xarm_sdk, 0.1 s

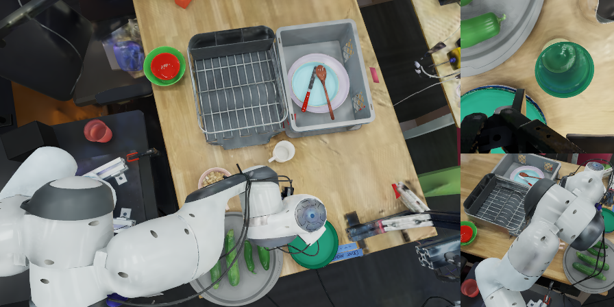R 602 -147 158, 0 1 -100, 24 97 1, 88. Camera 442 -86 1114, 3 15 -99, 98 -18 0
arm.set_servo_cartesian([601.9, -147.1, 157.7, 179.6, 0.0, 166.3])
arm.set_gripper_position(845)

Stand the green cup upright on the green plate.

arm.set_servo_cartesian([601.7, -146.1, 119.9, 179.9, 0.0, 166.5])
arm.set_gripper_position(850)
